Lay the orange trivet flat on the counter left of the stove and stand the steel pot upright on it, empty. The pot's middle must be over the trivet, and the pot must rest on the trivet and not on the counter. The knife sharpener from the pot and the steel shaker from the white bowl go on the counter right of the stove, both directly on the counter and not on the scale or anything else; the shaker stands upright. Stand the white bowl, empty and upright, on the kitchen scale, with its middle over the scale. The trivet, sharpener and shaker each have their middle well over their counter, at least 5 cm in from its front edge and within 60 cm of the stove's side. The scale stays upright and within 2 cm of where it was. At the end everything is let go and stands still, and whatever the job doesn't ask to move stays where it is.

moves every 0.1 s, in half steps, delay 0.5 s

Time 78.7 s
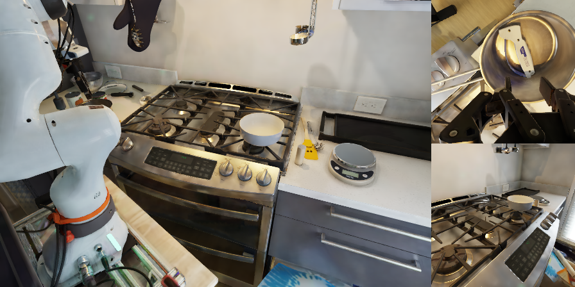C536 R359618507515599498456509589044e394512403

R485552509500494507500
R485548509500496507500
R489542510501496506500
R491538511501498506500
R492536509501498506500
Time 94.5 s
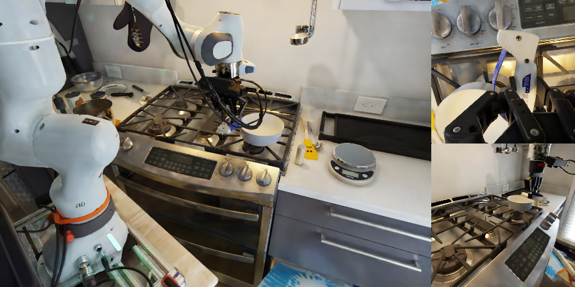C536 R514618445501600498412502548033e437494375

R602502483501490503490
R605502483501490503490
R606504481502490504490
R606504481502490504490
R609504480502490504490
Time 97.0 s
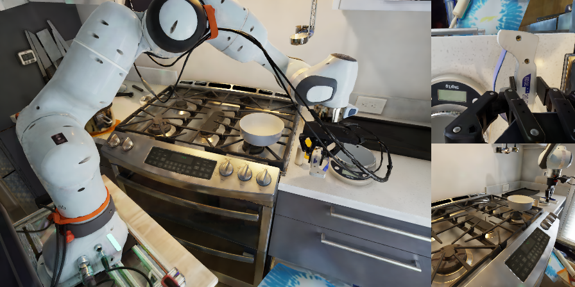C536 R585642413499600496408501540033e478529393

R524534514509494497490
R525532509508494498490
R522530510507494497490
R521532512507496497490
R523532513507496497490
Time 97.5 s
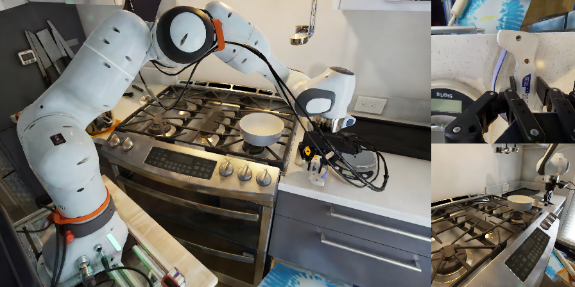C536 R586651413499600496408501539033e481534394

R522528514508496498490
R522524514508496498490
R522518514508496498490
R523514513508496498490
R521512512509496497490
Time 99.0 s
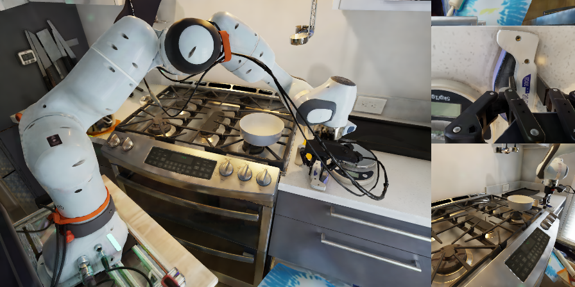C536 R590657415500600500407500538033e484539393

R494508501
R494508501
R494508501
R494508501
R494508501
R494508501500500500514
R494508501500500500509
R494508501500500500509
R497504498
R499496497
R499496497
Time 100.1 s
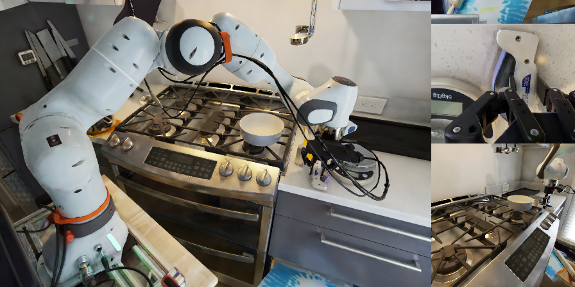C536 R590657415500600500407500537033e485539392

R499496497
R499496497
R499496497
R498496496
R498496496
R497458498
R497418498
R489376505501500498500
R478346512501502498500
R458332516504502498500
R445332519504504498500
R419354528504504498500
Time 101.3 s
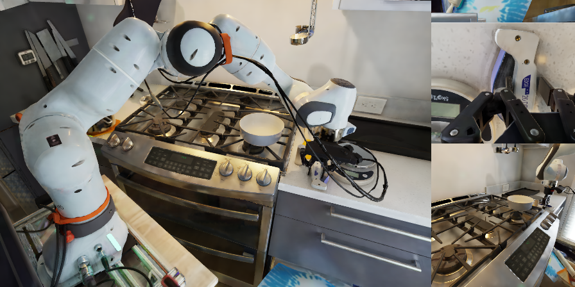C536 R590657415501600500407501537042e484538392

R398374538504506498500
R387414545503506499500
R387444548502506497500
R396466542502508497500
R403478539501508496500
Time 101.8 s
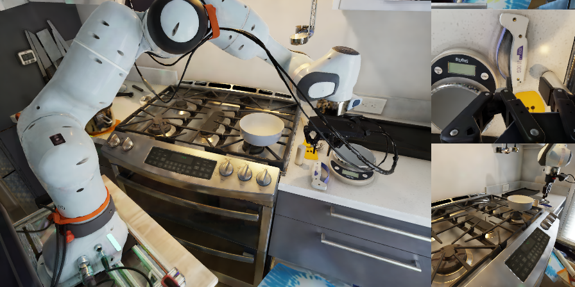C536 R591634420507600505407505537042e477527392

R405480538501506496500
R410478539502506494500
R410474542502506494500
R410472542502506494500
R412472540503506495500
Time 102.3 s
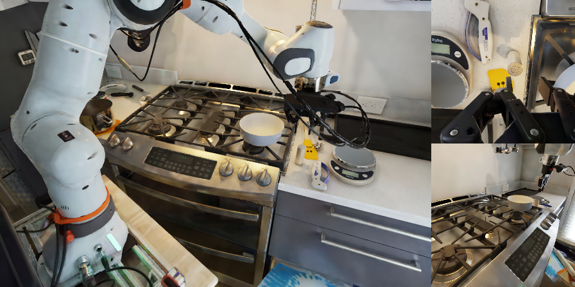C536 R575621432510599509408506538042e464513390

R413474541503506495505
R413474541503506495505
R416474540504506493500
R415474542504506493500
R415474542504506493500
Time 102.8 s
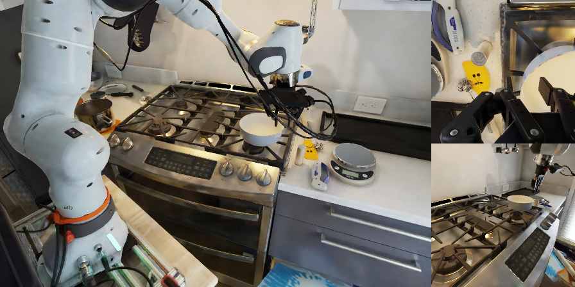C536 R560621443513599510408508539042e454506390

R417476543503506495500
R418476544503506495500
R420476545504506493500
R425476542504506493500
R445478526503506495500
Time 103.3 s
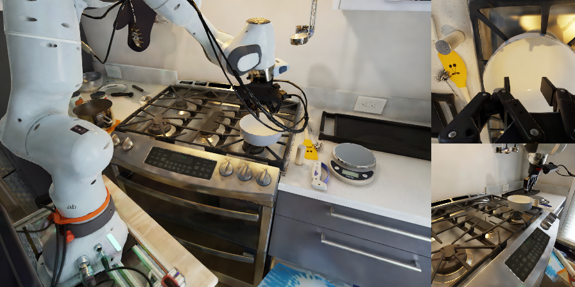C536 R544620455518597514409511541047e446502388

R457486522502506497500
R468494515502504497500
R473498516502504497500
R476500515
R485504512
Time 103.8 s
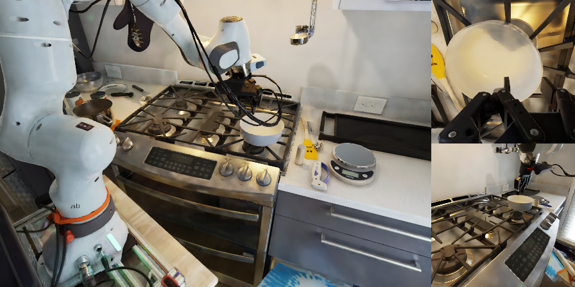C536 R529619465521596516410513542047e441499387

R495506508
R502508508
R504512508
R505514511e512508508
R505514511e513508509
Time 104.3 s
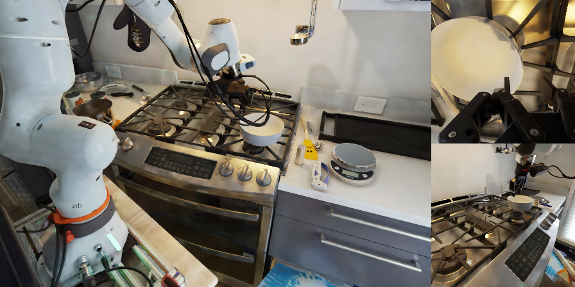C536 R524620469522596517411513543047e439499387

R506508509
R510500507
R511494505
R510492507
R510492507
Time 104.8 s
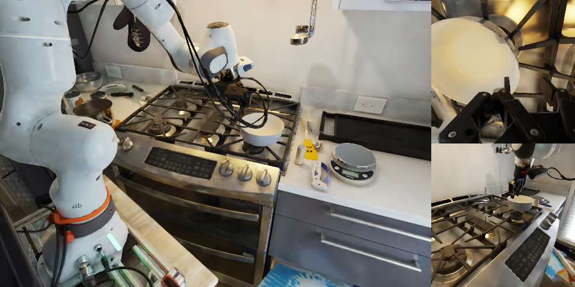C536 R523623470523596517411513543047e439500388

R508492505
R508492505
R507494504
R503496502
hold
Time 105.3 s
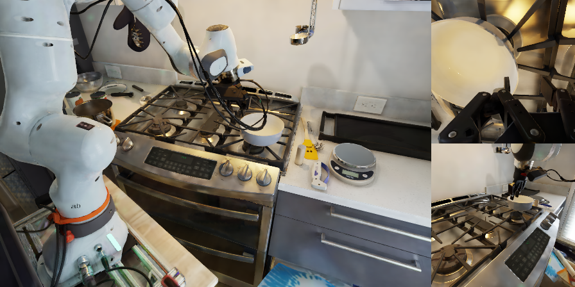C536 R523625470523596517411513543047e440500389

hold
hold
hold
hold
hold
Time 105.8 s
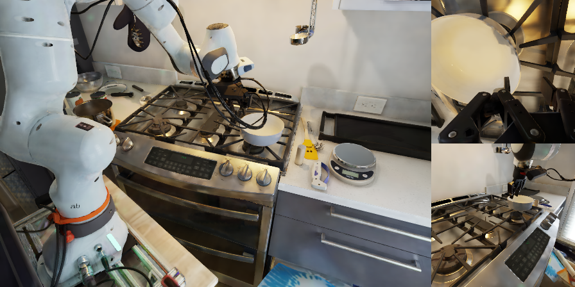C536 R524623471524596518412514545047e440500389

hold
hold
R506520502
R514542504
R519560508
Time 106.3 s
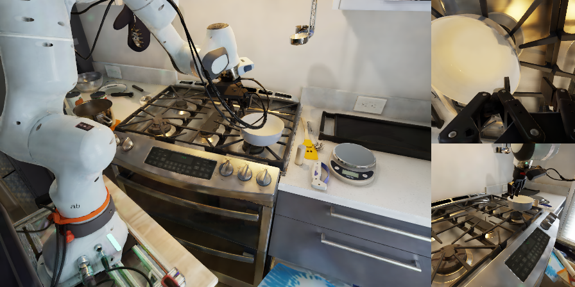C536 R524624471523596517412514545047e440500389

R524570514
R526568519
R525564521505498496500
R520542518505498496460
R515522514505496496460
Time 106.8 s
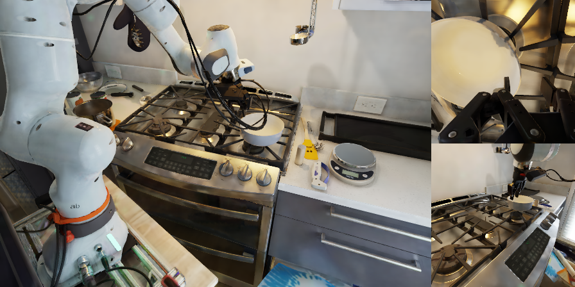C536 R524627470522596515412514545047e442502391

R512506510505496496460
R509496508505496496467
R507494507505496496477
R506494506505496496488
R505496503504498498495
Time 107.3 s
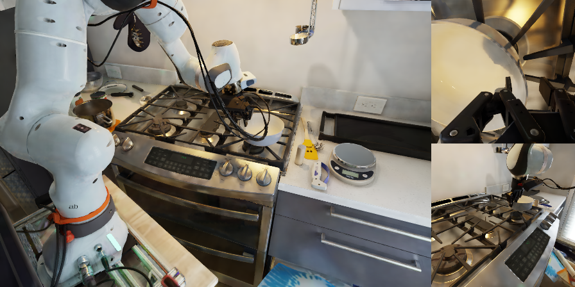C536 R527638471523596514412514546038e445507397

R503496502504498498495
R502498501503498499495
hold
hold
R497500498
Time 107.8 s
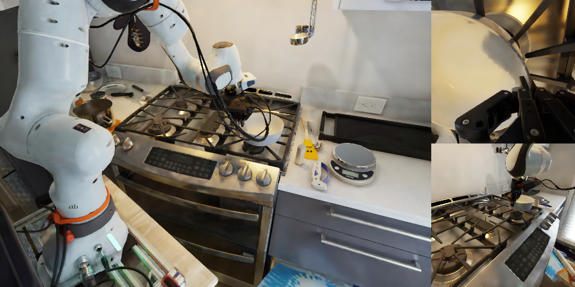C536 R528638472523596515412514545006e446508398

R497500498
R497478498
R497456498
R498430496
R496410495
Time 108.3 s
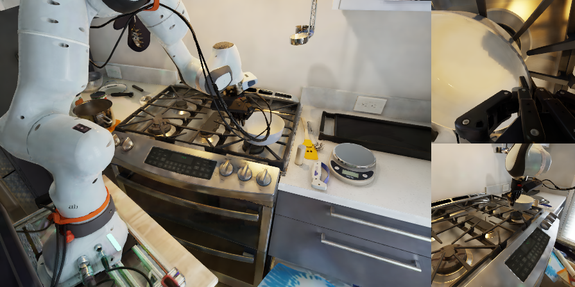C536 R528638473524596517412514544006e446508398

R492408490
R490412489
R489440488494504501495
R487464487494504501495
R487484487493504503495
R487496487493504503495
R490496486493504503495
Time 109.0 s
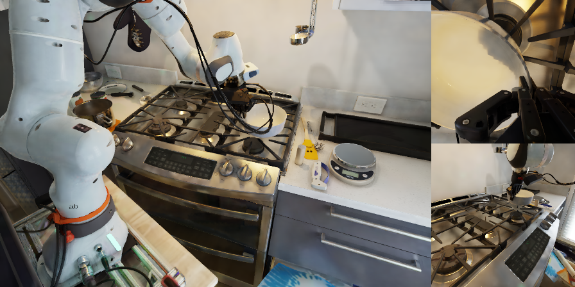C536 R530628474524595519411514544006e444505394

R492494487494504501495
R492494490496504502495
R494492494
R496494495
R499496497
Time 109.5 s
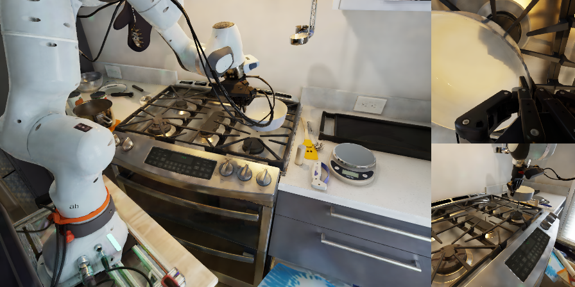C536 R529623474524595519411514543006e442502391

hold
hold
hold
hold
hold
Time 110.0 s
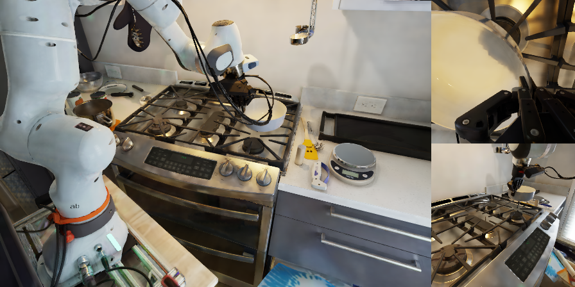C536 R528622473524596517412514545006e442502390

hold
R527498489500496500495
R554498476500494500495
R570496470500490500495
R587494466500488500495
R591496471502486501495
R592498477502486501495
R595504479502484501495
R599506481502484501495
R599508484502484501495
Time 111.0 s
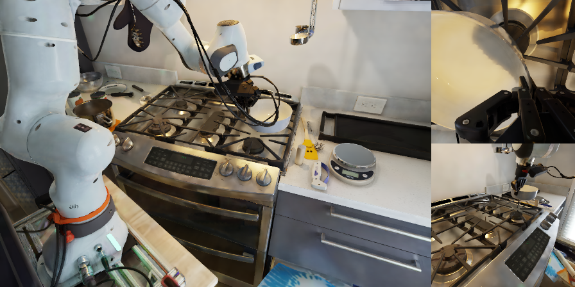C536 R535621467524596516411515543006e444502389

R600508482502484501495
R602508483503484502495
R602508483503484502495
R602508483503484502495
R605510483504484501495
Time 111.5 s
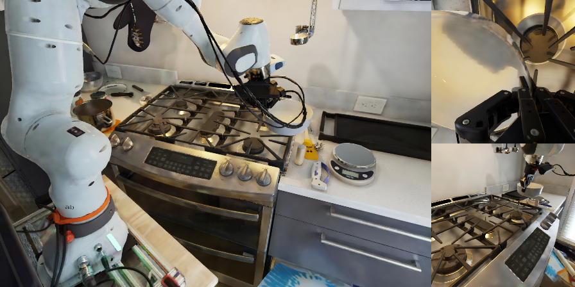C536 R549619459523596518408515537006e449503388

R604510484504484501495
R604514484504484501495
R606516484504484501495
R605516485504484501495
R608520485506482502495
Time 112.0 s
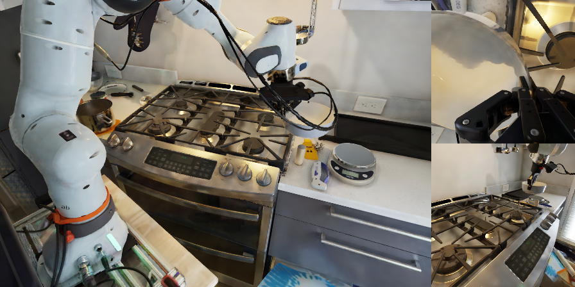C536 R565617451521596518406515530006e457507388

R608524485506482502495
R608528485506484502495
R608538485506484502495
R607548487507484500495
R602552490507484500495
